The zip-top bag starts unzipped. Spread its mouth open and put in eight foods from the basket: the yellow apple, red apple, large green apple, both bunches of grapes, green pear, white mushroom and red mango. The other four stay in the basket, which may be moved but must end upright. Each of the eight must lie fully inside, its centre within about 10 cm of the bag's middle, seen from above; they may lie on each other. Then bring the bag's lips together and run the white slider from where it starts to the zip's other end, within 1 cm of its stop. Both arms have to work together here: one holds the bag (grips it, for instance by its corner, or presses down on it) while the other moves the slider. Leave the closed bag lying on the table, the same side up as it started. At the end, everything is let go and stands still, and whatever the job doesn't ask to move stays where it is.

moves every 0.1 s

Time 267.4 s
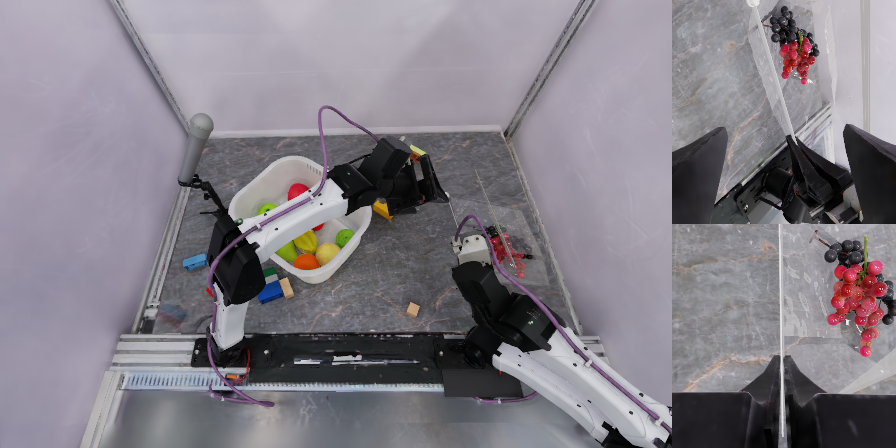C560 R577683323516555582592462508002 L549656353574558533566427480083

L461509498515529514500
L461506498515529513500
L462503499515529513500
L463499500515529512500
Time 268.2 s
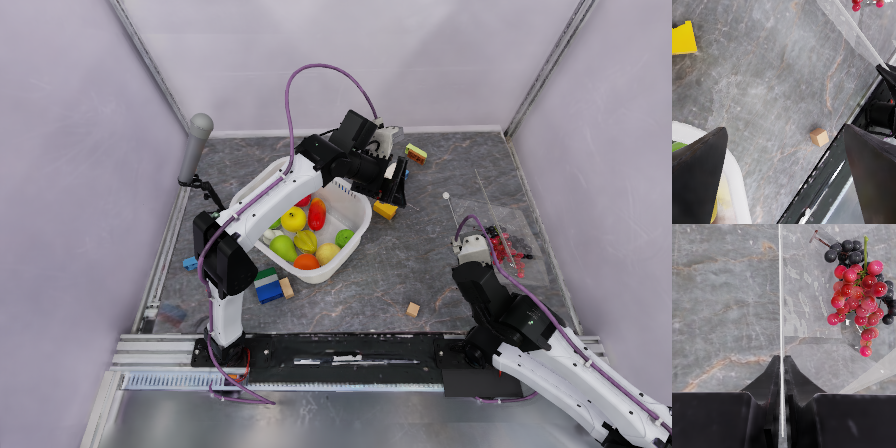C560 R577683323516555582592462508002 L527655357571568517559455433083

L463511501512529513500
L463516501511529514500
L463518502510529515500
L464520503510529515500
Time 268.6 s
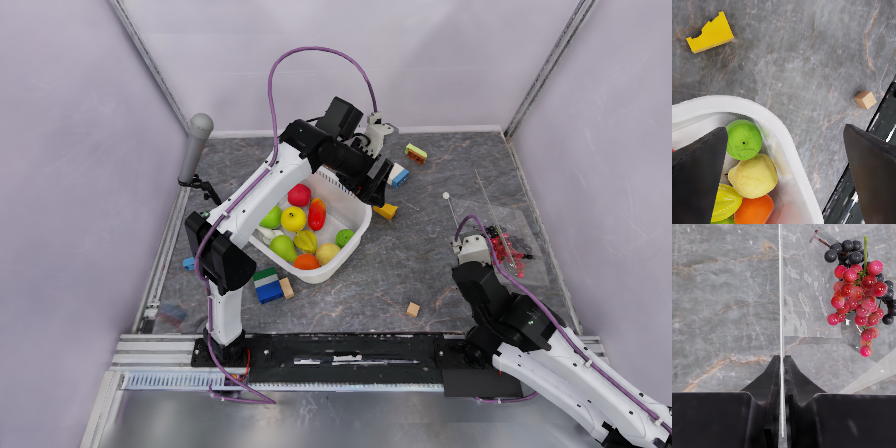C560 R577683323516555582592462508002 L516653360566574513546473415083

L464522502509529515500
L463522502509529515500
L463521502509529515500
L464521503509529515500
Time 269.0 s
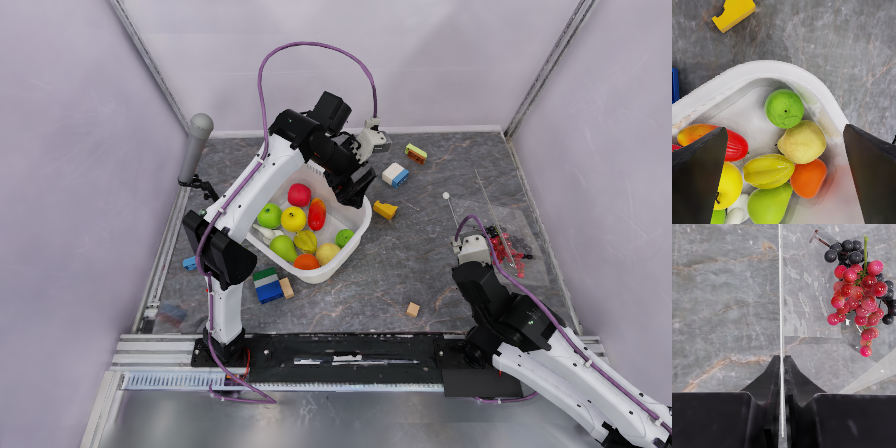C560 R577683323516555582592462508002 L506655361560580508527490404083

L464523504509528515500
L463525505509528516500
L462527506508527517500
L460528506506527518500
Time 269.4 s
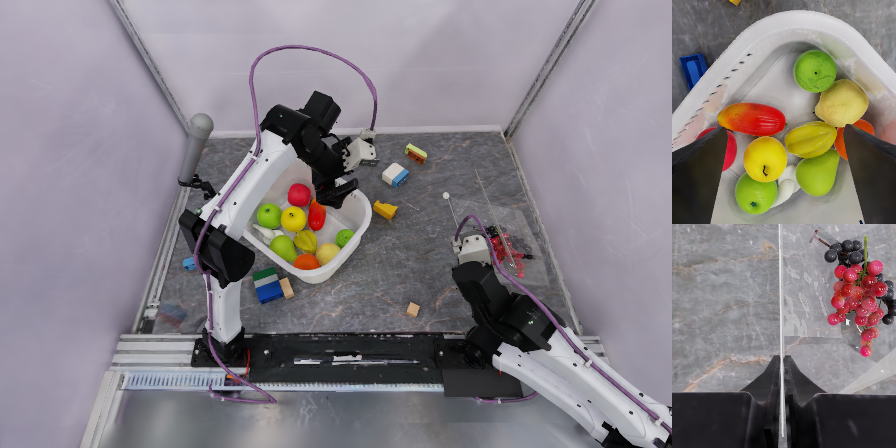C560 R577683323516555582592462508002 L496657364551586506504505400083

L458531506504527520500
L457534505502527521500
L457539506500527522500
L458541505499527523500
